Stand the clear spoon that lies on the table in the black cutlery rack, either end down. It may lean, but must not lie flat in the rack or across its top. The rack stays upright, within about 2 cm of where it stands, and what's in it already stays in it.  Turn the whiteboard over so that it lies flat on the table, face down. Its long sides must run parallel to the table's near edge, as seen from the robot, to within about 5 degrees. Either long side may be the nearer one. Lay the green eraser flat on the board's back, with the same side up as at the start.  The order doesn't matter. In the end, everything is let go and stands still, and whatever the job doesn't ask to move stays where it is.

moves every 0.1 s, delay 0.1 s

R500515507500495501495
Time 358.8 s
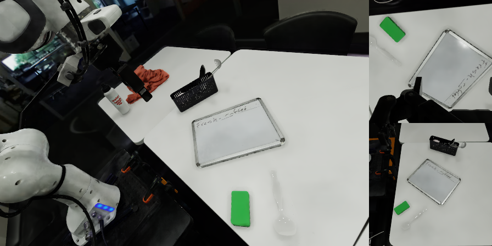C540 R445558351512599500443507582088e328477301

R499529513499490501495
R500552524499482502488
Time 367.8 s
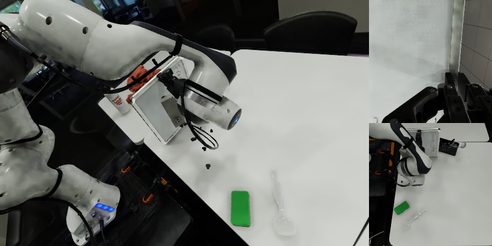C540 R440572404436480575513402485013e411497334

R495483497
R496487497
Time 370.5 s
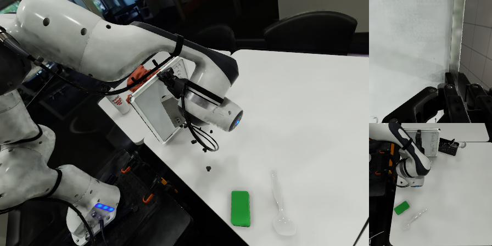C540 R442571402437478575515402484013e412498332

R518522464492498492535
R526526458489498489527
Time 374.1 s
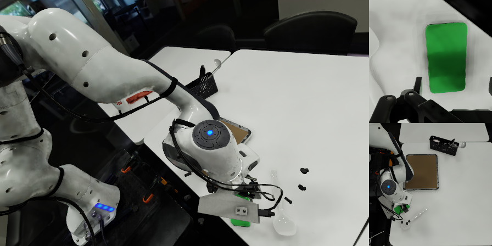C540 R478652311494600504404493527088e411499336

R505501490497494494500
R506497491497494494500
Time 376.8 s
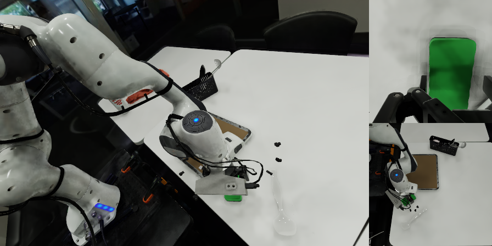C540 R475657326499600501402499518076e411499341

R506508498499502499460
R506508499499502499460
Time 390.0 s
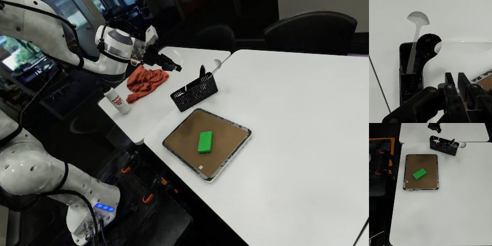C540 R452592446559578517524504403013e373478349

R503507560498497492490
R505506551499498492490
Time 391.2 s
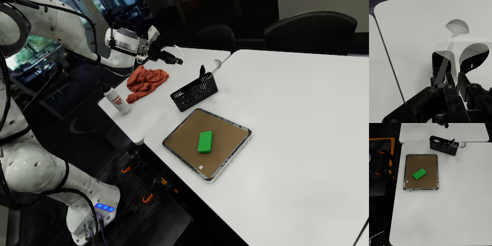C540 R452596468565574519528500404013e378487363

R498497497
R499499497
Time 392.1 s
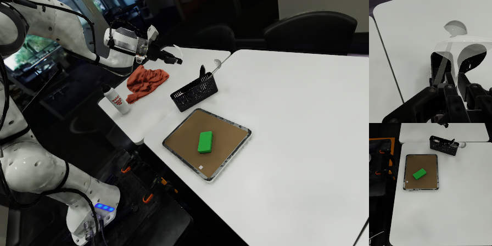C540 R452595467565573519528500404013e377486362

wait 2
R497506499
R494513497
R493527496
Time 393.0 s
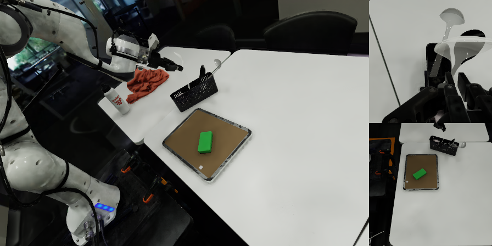C540 R450602464567572518527499404013e377487364

R499548506
R500536508
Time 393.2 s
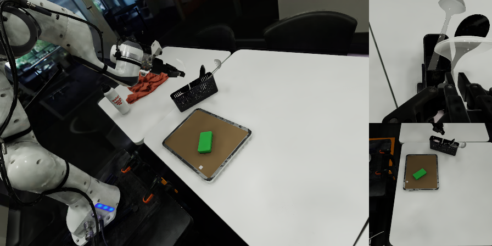C540 R449612462566573517527498404013e379490367

R501528511
R502518513
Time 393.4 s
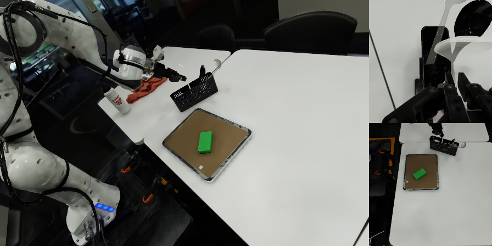C540 R449616461566573517527498404013e380492369

R503513513
R503509513502498501531
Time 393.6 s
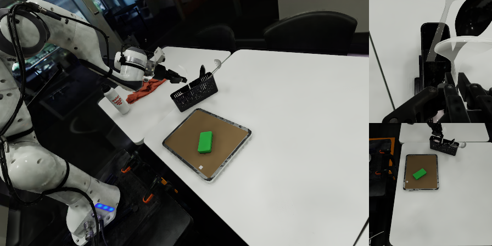C540 R448619461566573517526498404013e380493370

R503507513502498501531
R502507512502498501531
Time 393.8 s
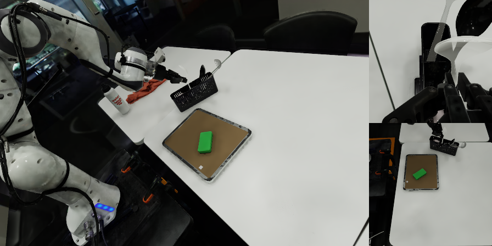C540 R449619461567573517527498404017e380493370

R502507512502498502523
R502508510501499502514
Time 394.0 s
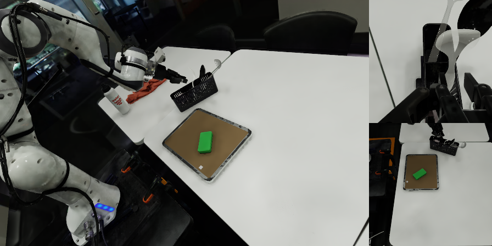C540 R449619462566573518527499404034e381494371

R502507507500499501505
R494501502
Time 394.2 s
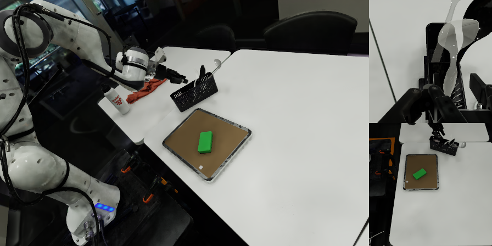C540 R449620464566573519528500404044e381495371

R486495497
R474485492
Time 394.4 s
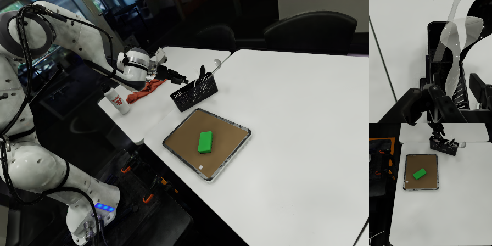C540 R449621464565573519528500404044e381495372

R463478486
R459464473500501500511
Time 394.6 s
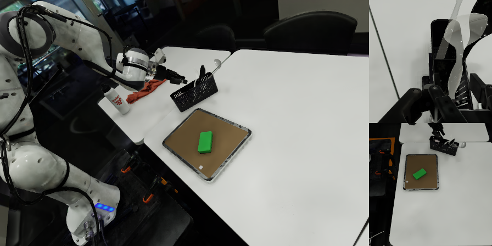C540 R446621465565573520529500404044e380495372

R459451461499502500511
R465439448499503499522
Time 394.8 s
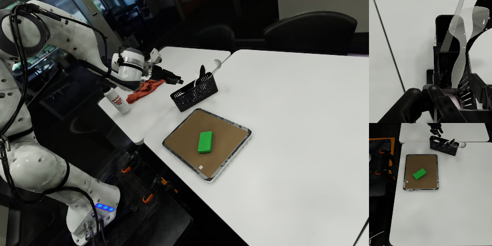C540 R442619466564574521530501405045e379493371

R469432439498503499513
R474437439497502498520
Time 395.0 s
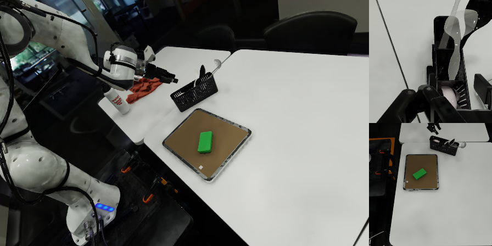C540 R437610462564574522530503405060e374486364

R477445441496502498511
R483464452495502499508
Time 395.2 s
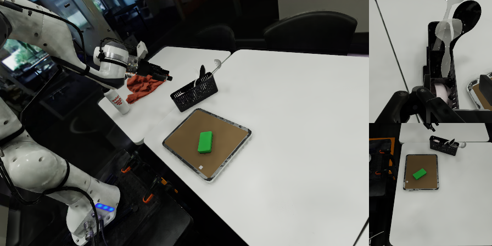C540 R434601456564573523529504405070e370481356

R487480462495502499500
R492492471495501499500
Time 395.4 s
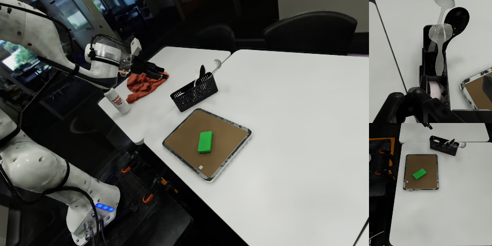C540 R432595452564573523529505404075e367477350

R494498477494501499500
R496499480495501499500
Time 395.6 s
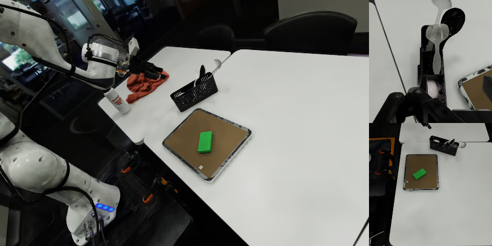C540 R431594451564573523529504404075e366476349

R496498482495501499500
R497496485496501499500
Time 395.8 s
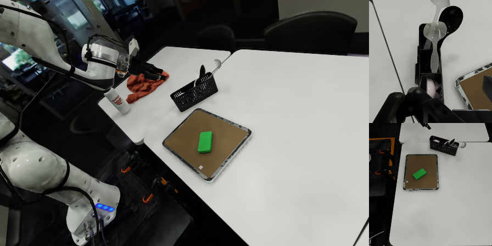C540 R431595449565573521529502404075e365476348

R498495489
R499496493
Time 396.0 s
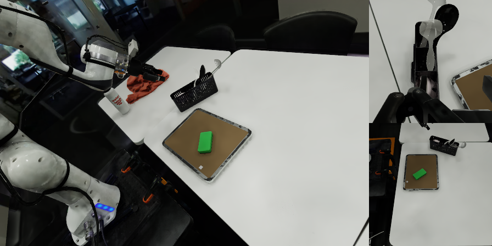C540 R430595447565573519528500404075e365476347

R500498497
hold
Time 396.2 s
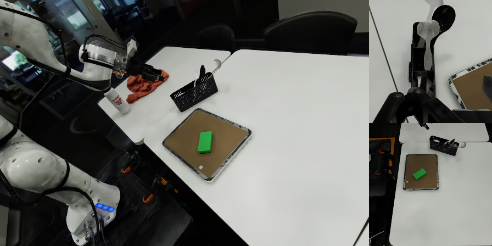C540 R430594446565573519528499404075e364475346

hold
R501502502
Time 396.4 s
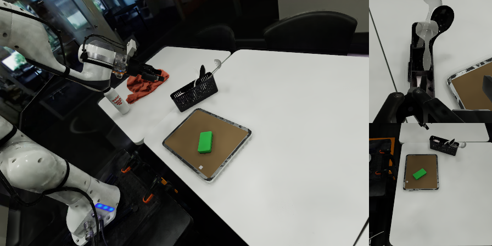C540 R430594445566573519528499404075e364475345

R500502502
R500502502
R500502502
R501502502
R501502502
R501502502
R501502502
R501501502
R501501502
R501500503
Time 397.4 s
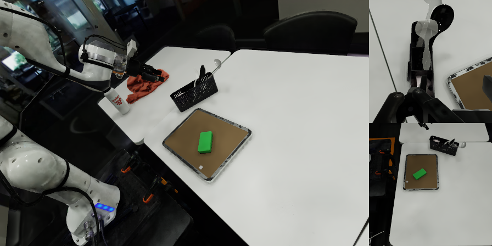C540 R430594445565573519528499404075e364475346

R501499503
R501499503
hold
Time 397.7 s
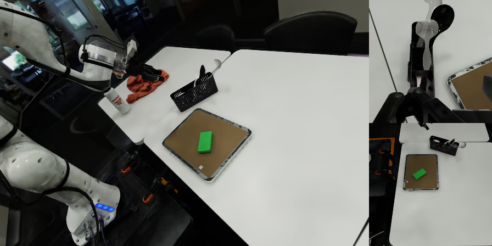C540 R430594445565573519528499404075e364475346

hold
hold
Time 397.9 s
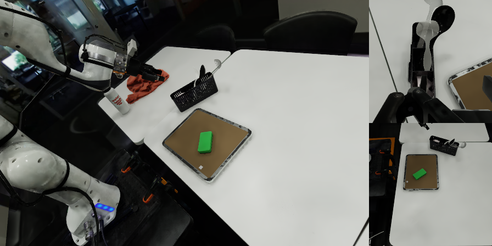C540 R430594446565573519528499404075e364475346

hold
hold
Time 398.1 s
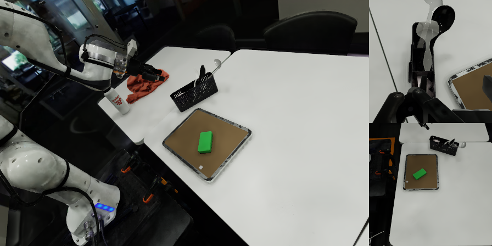C540 R430594446565573519528499404075e364475346

done
